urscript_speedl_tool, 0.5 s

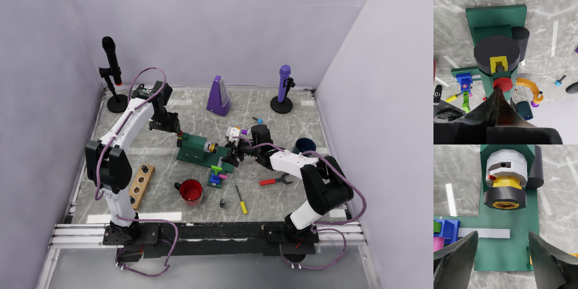R 66 875 477, -87 43 25, 24 -9 97, 65. L -133 798 522, 12 98 13, 24 -15 96, 0. Camera 978, 3 86 51, 100 -3 0

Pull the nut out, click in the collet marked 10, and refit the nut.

speedl(in_tool([0.002, 0.001, 0.005, -0.01, 0.04, 0.01]), a=5) # right
rq_move(67) # right
speedl(in_tool([0.000, 0.000, 0.000, 0.00, 0.00, 0.00]), a=5) # left
rq_move(255) # left
